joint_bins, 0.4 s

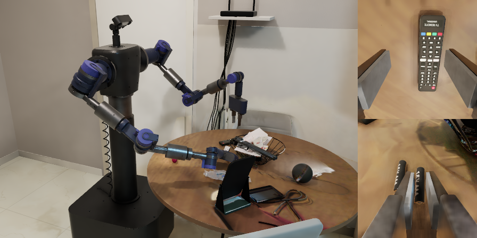R joints 146 -79 -136 -31 106 53 -80, 626 25 23, 13 84 -52, 98 -18 -5, 11. L joints 35 90 -84 -66 -7 120 -68, 601 342 127, 0 0 -100, 72 -69 0, 52. Camera 937 -1678 887, -32 88 -34, 94 34 0

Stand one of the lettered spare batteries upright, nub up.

128 135 127 113 124 129 139 1 128 128 128 128 128 128 128 148
